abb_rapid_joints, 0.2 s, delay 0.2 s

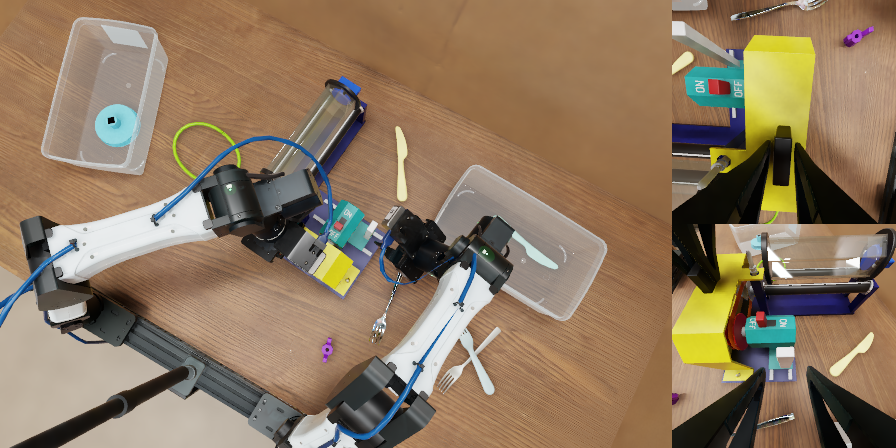R joints -11 122 104 -77 -48 -99, 414 -209 145, 7 74 -67, 99 -10 -1, 44. L joints -40 117 113 -74 10 53, 313 -57 162, -3 -24 -97, -100 8 1, 24. Camera 271 -180 959, 14 8 -99, 49 -87 0
T_ROB_R: MoveAbsJ [-10.7,122.3,103.6,-76.7,-48.1,-99.0], vmax, fine, tool0;
T_ROB_R: g_MoveTo 43.9;
T_ROB_L: MoveAbsJ [-40.5,117.1,113.0,-74.2,10.5,53.2], vmax, fine, tool0;
T_ROB_L: g_MoveTo 24.4;

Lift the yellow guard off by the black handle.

T_ROB_R: g_MoveTo 44.9;
T_ROB_L: MoveAbsJ [-40.5,117.1,113.0,-74.2,10.6,53.2], vmax, fine, tool0;
T_ROB_L: g_MoveTo 15.8;
